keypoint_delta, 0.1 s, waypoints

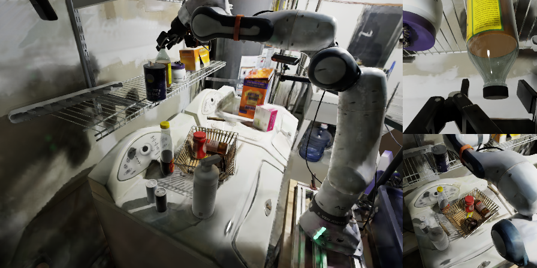R -161 138 929, -62 67 41, -55 0 -83, 59. Camera 628, 3 53 85, 100 -5 0

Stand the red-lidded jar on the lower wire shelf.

R560510460513500521487500479
